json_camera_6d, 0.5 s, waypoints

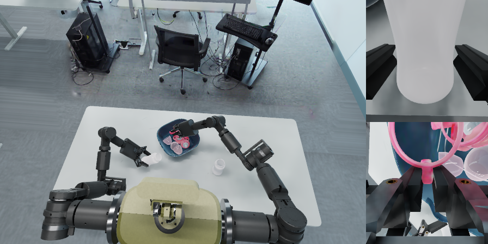R -60 68 1328, -60 19 77, 48 87 16, 11. L -221 245 1287, 62 55 56, -14 78 -61, 63. Camera 1289, 1 -53 -85
{"right": {"position": [-0.060, 0.068, 1.328], "rotation": [0.640, -0.462, 0.614, 0.476, 0.866, 0.155], "gripper": 0.011}, "left": {"position": [-0.221, 0.245, 1.287], "rotation": [0.773, -0.297, -0.561, -0.141, 0.782, -0.607], "gripper": 0.063}}

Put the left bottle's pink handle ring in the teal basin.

{"right": {"position": [-0.071, 0.073, 1.343], "rotation": [0.640, -0.462, 0.614, 0.476, 0.866, 0.155], "gripper": 0.008}, "left": {"position": [-0.221, 0.244, 1.287], "rotation": [0.770, -0.299, -0.564, -0.140, 0.783, -0.606], "gripper": 0.022}}
